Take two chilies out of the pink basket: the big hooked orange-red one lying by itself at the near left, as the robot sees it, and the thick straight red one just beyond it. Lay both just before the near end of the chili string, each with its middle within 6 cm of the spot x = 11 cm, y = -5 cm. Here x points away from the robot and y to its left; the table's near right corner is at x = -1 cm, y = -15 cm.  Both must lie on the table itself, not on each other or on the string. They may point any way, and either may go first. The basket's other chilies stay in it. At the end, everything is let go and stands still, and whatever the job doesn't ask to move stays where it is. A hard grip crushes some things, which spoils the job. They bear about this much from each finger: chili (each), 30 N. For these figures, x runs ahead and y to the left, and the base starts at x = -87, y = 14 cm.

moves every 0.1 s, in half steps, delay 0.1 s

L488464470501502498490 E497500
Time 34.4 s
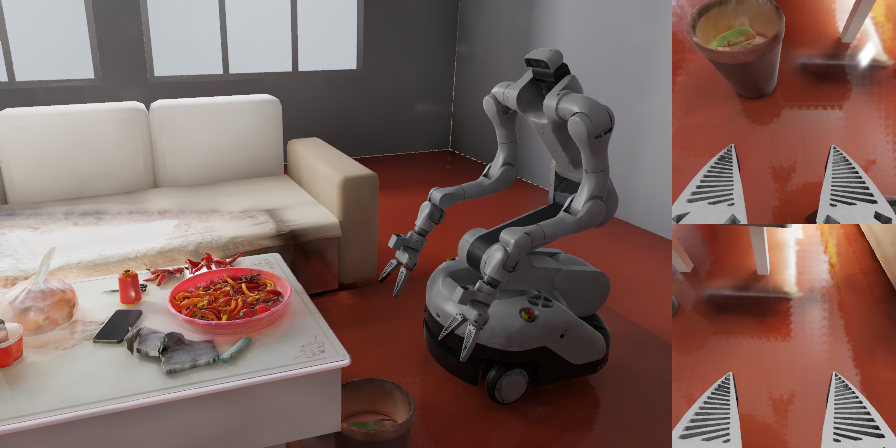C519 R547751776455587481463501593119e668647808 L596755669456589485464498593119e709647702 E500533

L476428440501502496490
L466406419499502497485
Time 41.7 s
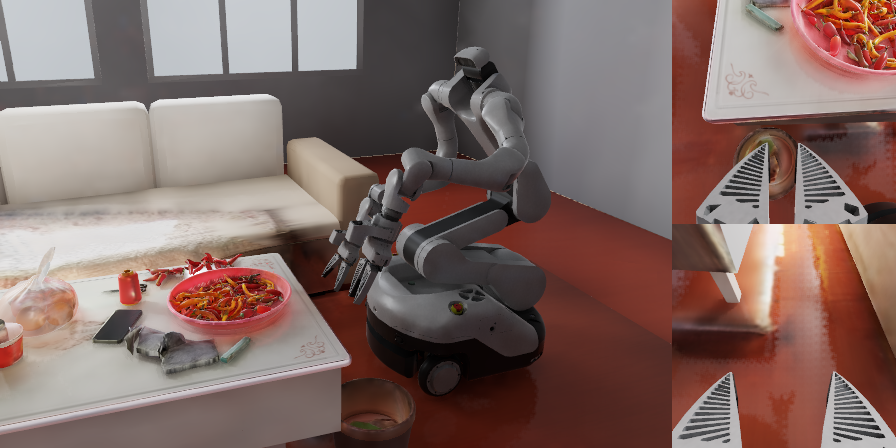C519 R490751788455587481463501593119e610647820 L515683621466594492471498596035e620588648 E500533

B519488500
B519488500
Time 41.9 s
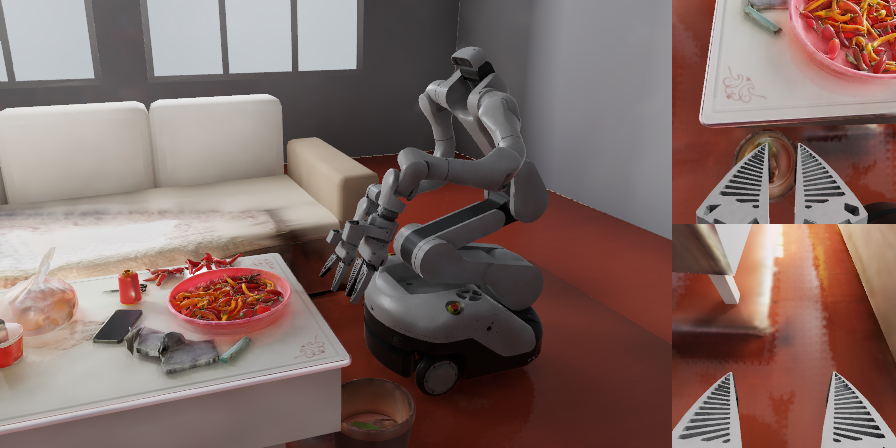C519 R488751788455587481463501593119e608647821 L512683621466594492471498596035e618588648 E500533

B519487500
B520487500
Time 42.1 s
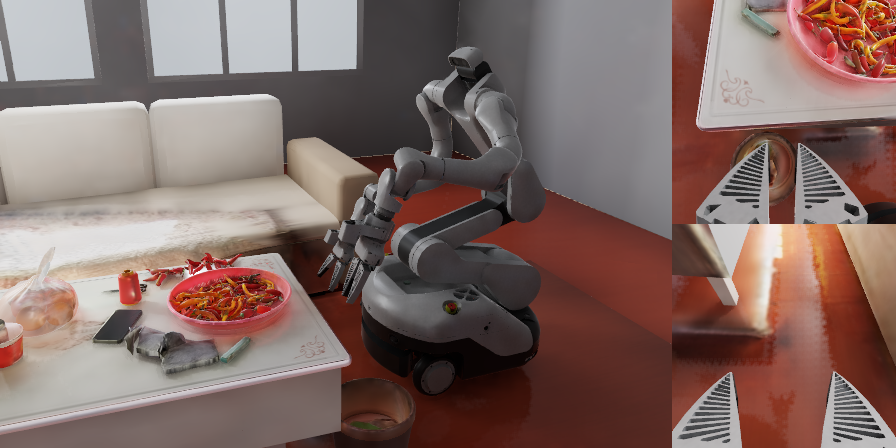C519 R485751789455587481463501593119e606647821 L510683622466594492471498596035e616588649 E500533

B520487500
B520488500
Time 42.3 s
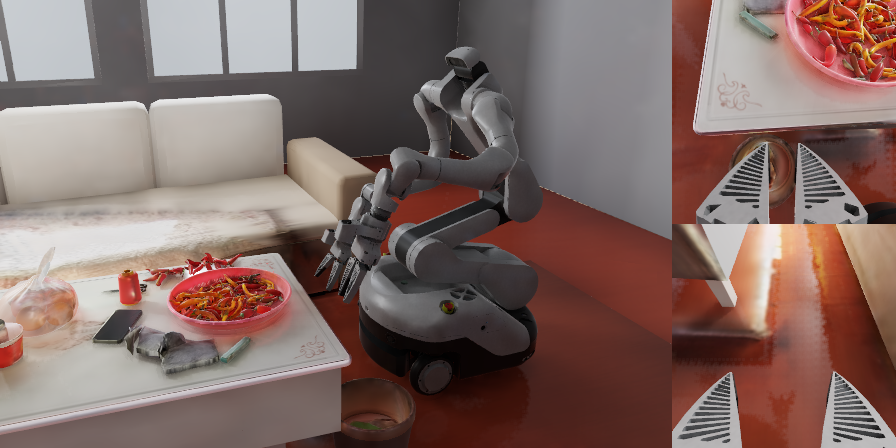C519 R483751789455587481463501593119e603647822 L507683622466594492471498596035e613588649 E500533

B520488500
B519488500
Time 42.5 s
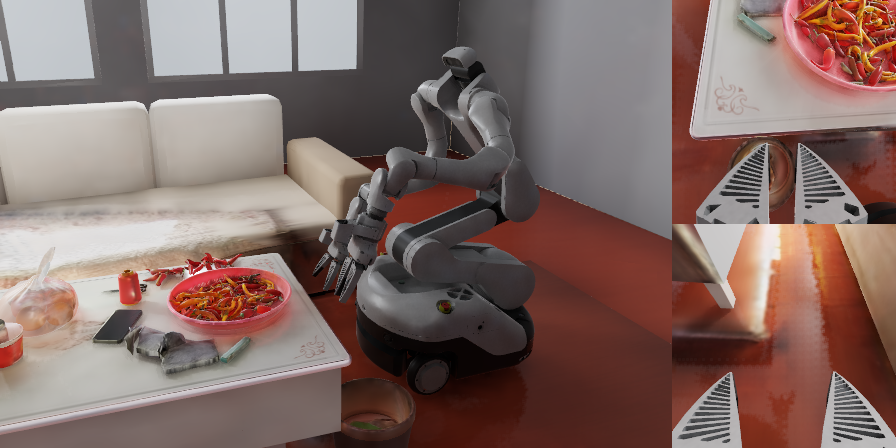C519 R480751790455587481463501593119e600647822 L505683623466594492471498596035e611588650 E500533

B519488500
B519488500
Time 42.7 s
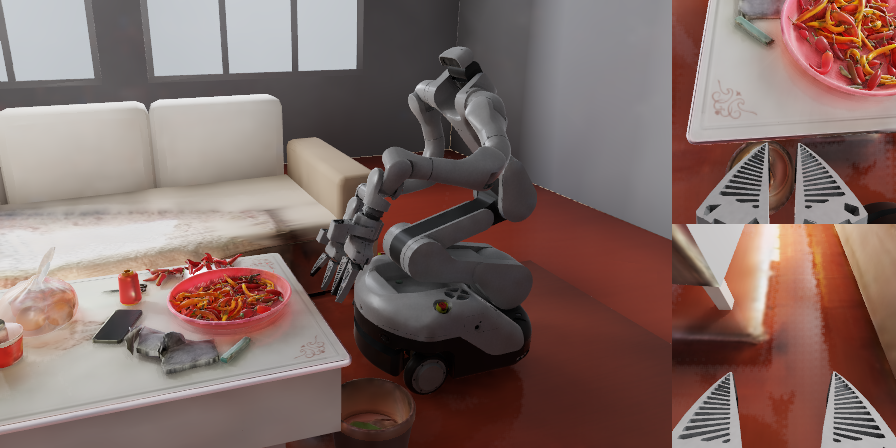C519 R478751790455587481463501593119e598647823 L502683623466594492471498596035e608588650 E500533

B519488500
B519487500
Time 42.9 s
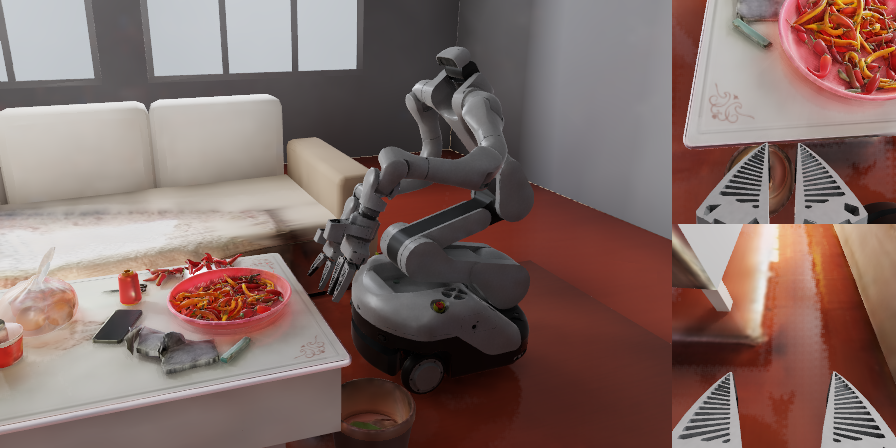C519 R475751791455587481463501593119e596647823 L500683624466594492471498596035e606588651 E500533

B519487500
B520487500
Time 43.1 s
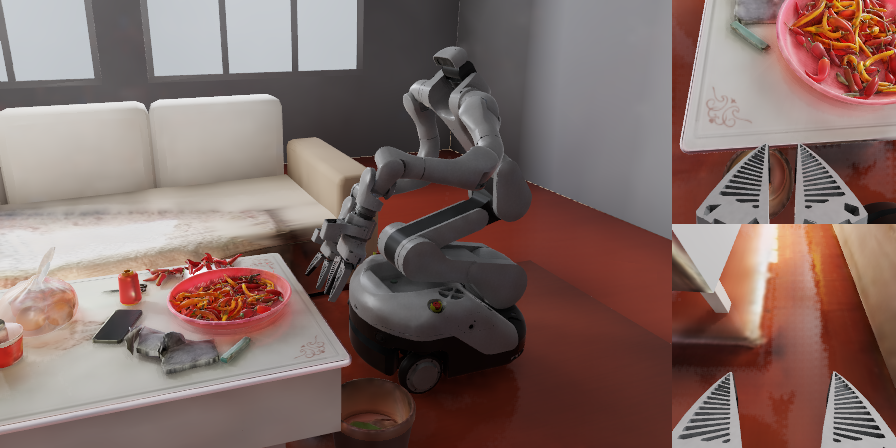C519 R473751791455587481463501593119e593647824 L497683625466594492471498596035e603588651 E500533

B520488500
B520488500
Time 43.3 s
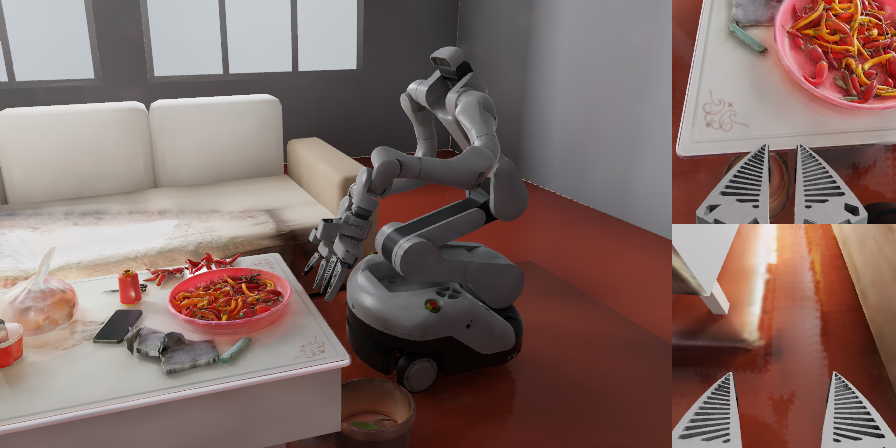C519 R470751792455587481463501593119e591647824 L495683625466594492471498596035e601588652 E500533

B520488500
B519488500
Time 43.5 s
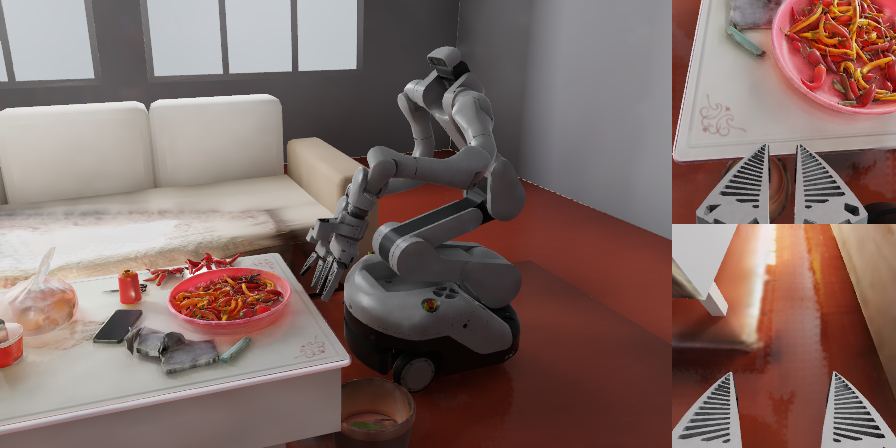C519 R468751792455587481463501593119e588647825 L492683626466594492471498596035e598588652 E500533

B519487500
B519487501
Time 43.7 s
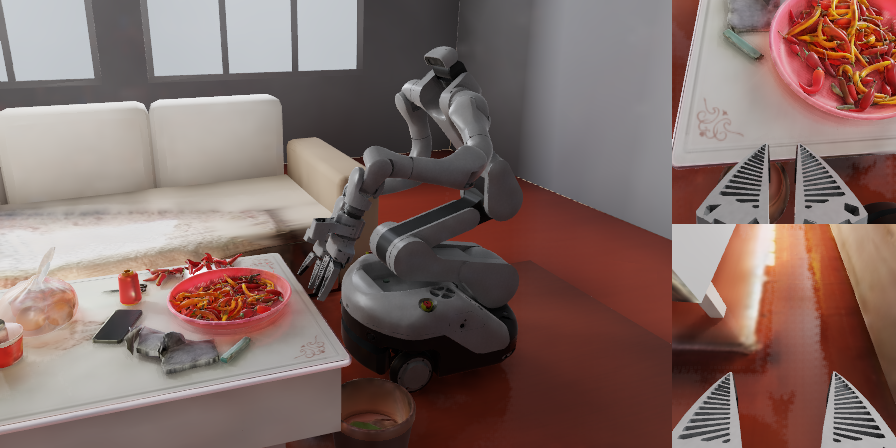C519 R465751793455587481463501593119e586647825 L490683626466594492471498596035e596588653 E500533

B519487500
B519488500
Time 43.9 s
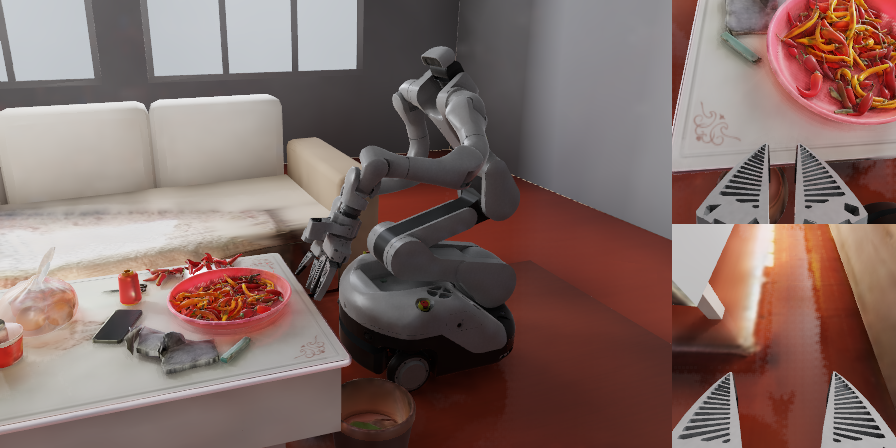C519 R463751794455587481463501593119e583647826 L487683627466594492471498596035e593588653 E500533

B520488500
B520488500
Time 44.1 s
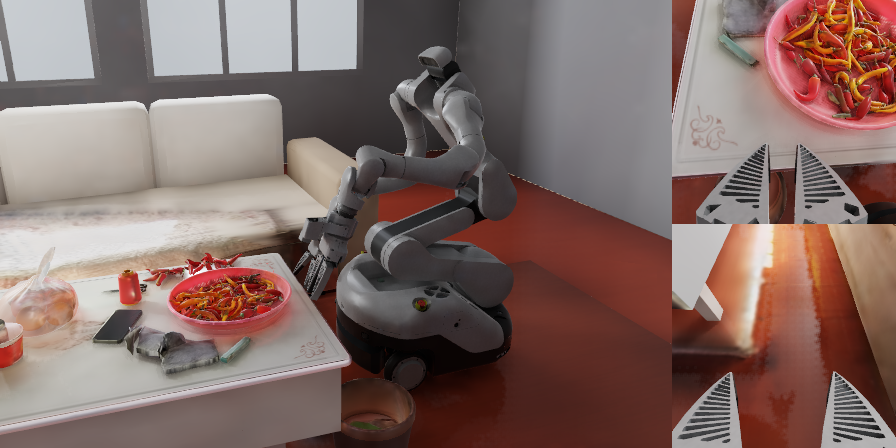C519 R460751794455587481463501593119e581647826 L485683627466594492471498596035e591588654 E500533

B520488500
B520488500
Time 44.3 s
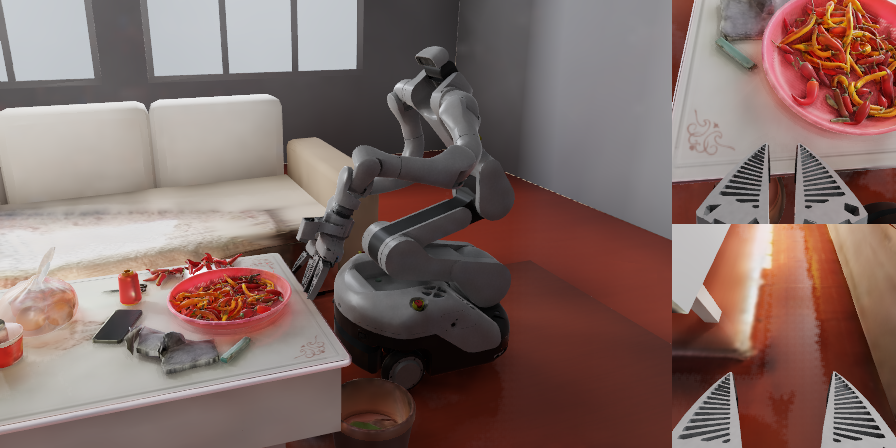C519 R458751795455587481463501593119e578647827 L482683628466594492471498596035e588588654 E500533

B519488500
B519487500
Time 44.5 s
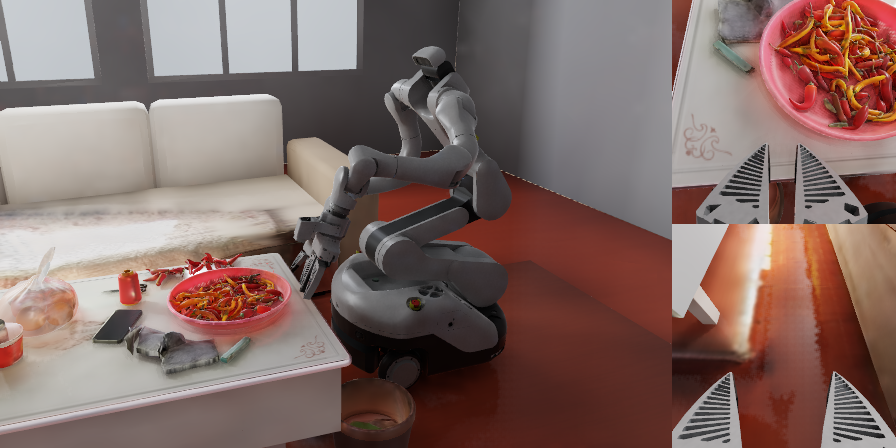C519 R455751795455587481463501593119e576647827 L480683628466594492471498596035e586588655 E500533

B519487500
B519487500
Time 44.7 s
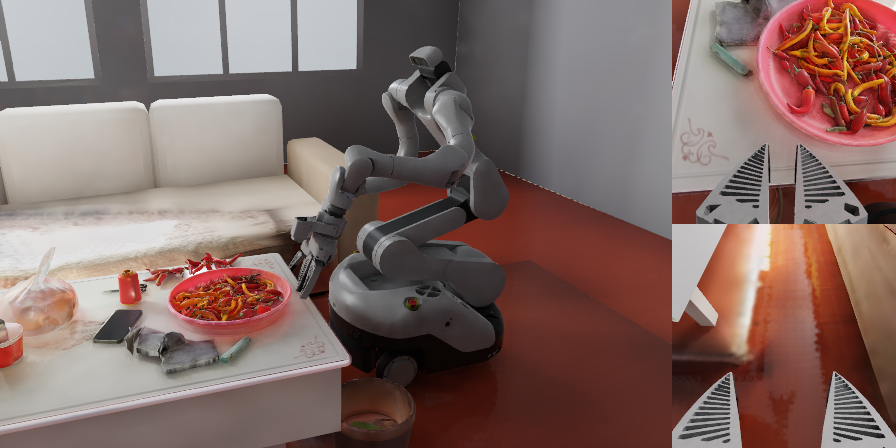C519 R453751796455587481463501593119e573647828 L477683629466594492471498596035e583588655 E500533

B519488500
B519488500
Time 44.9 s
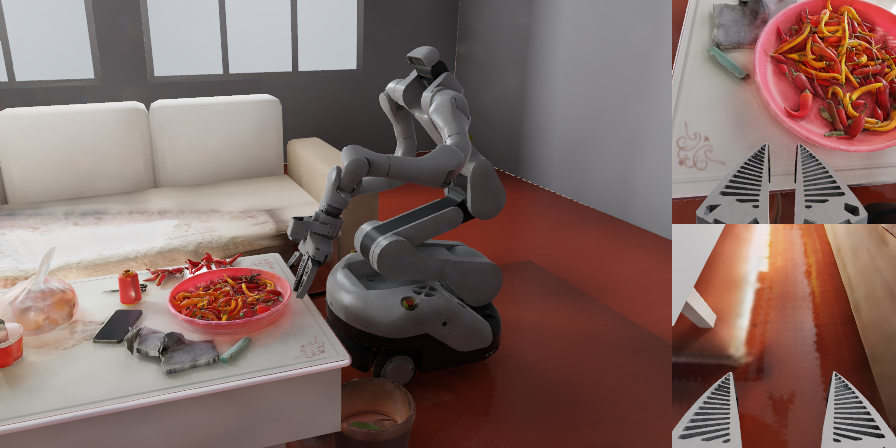C519 R450751796455587481463501593119e571647829 L475683629466594492471498596035e581588656 E500533

B519488500
B519488500
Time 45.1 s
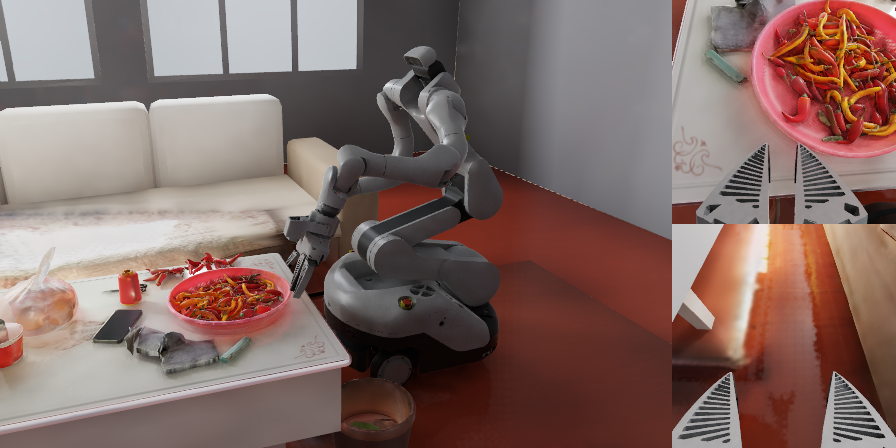C519 R448751797455587481463501593119e568647829 L473683630466594492471498596035e578588657 E500533

B520488500
B520488500
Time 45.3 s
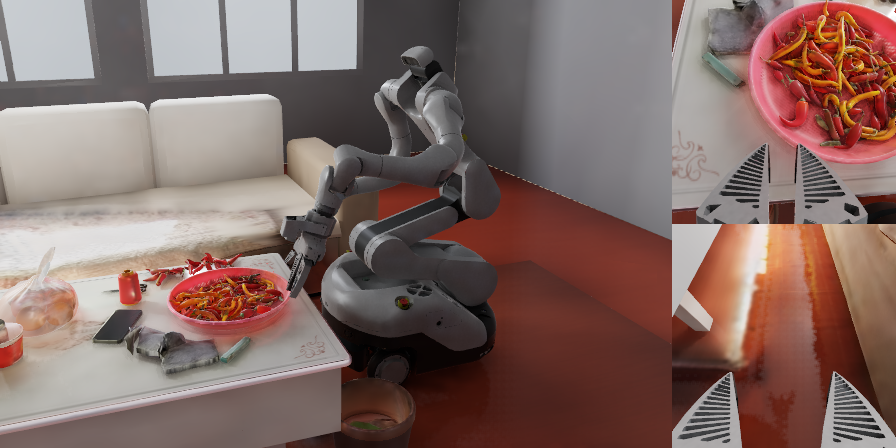C519 R446751797455587481463501593119e566647830 L470683630466594492471498596035e576588657 E500533

B520487500
B520487500
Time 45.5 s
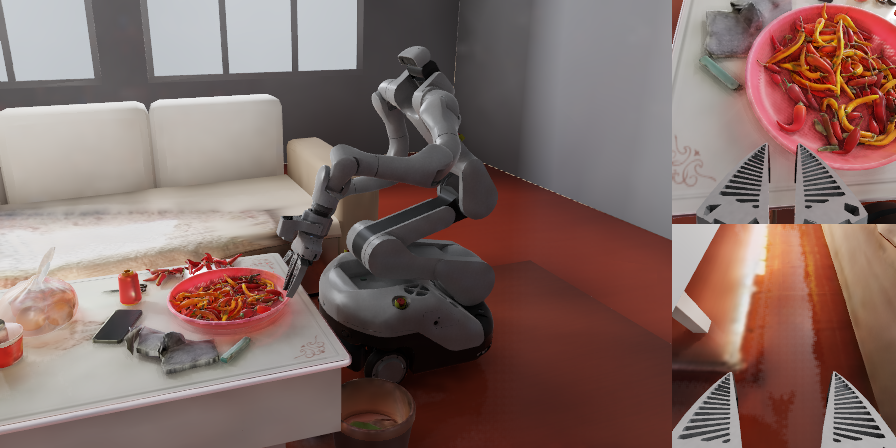C519 R443751798455587481463501593119e563647830 L468683631466594492471498596035e573588658 E500533

B519487500
B519487500
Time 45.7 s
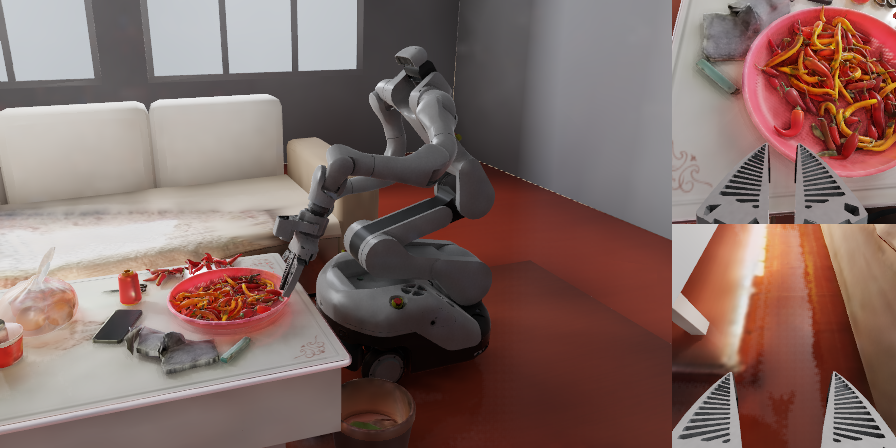C519 R440751798455587481463501593119e561647831 L465683631466594492471498596035e571588658 E500533

B519488500
B519488500
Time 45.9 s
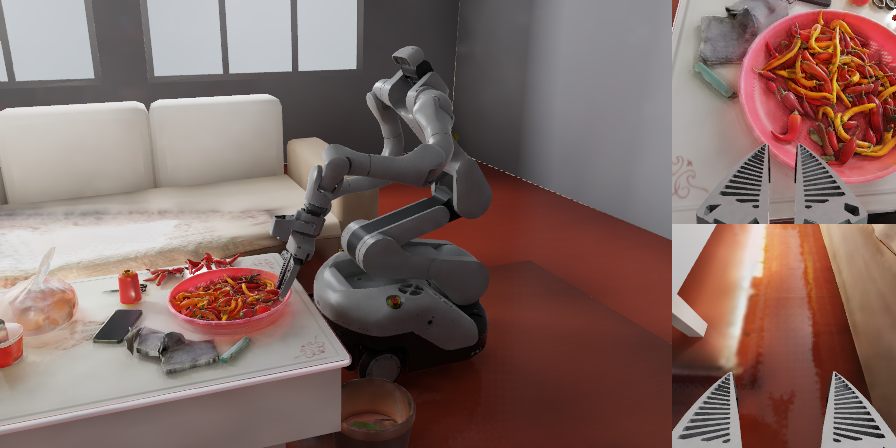C519 R438751799455587481463501593119e558647831 L462683632466594492471498596035e568588659 E500533

B520488500
B520488500
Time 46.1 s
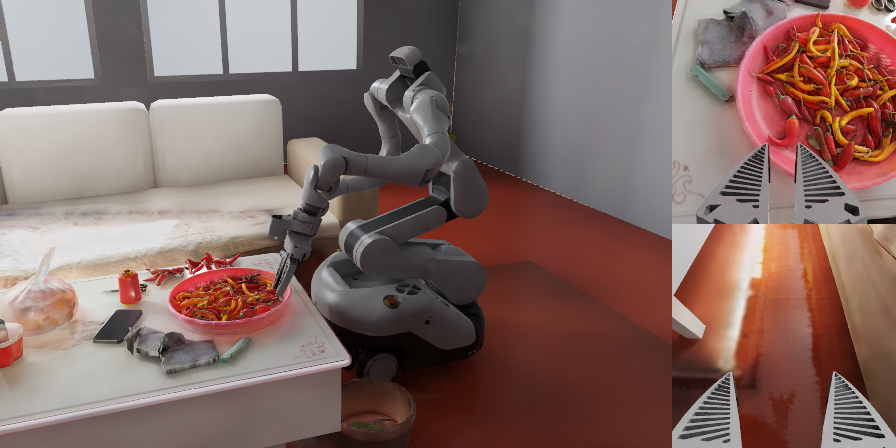C519 R436751799455587481463501593119e556647832 L460683632466594492471498596035e566588659 E500533

B520488500
B515490500
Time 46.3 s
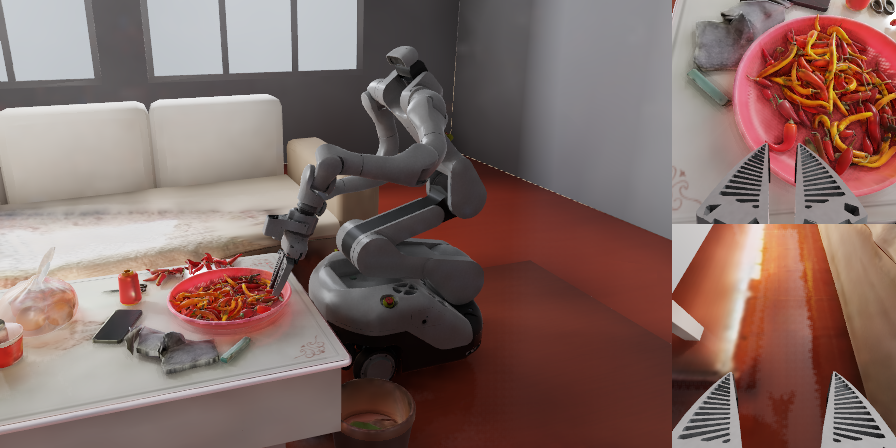C519 R433751800455587481463501593119e553647832 L458683633466594492471498596035e563588660 E500533

B511493500
B507495500
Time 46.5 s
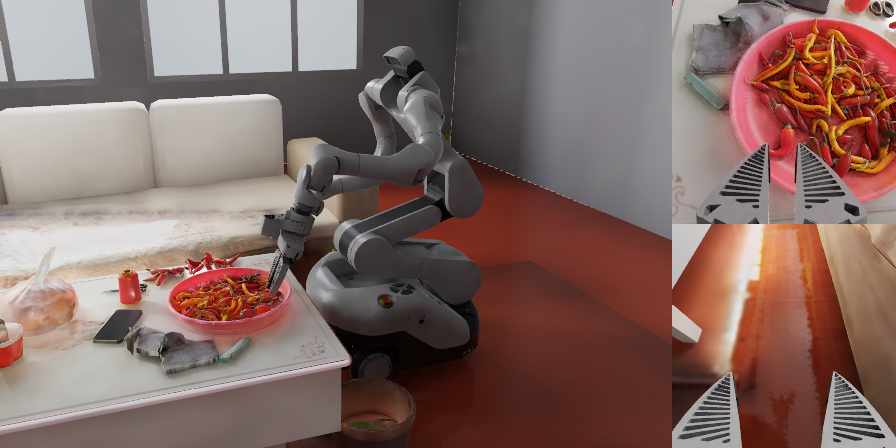C519 R431751800455587481463501593119e551647833 L455683633466594492471498596035e561588660 E500533

B504497500
hold
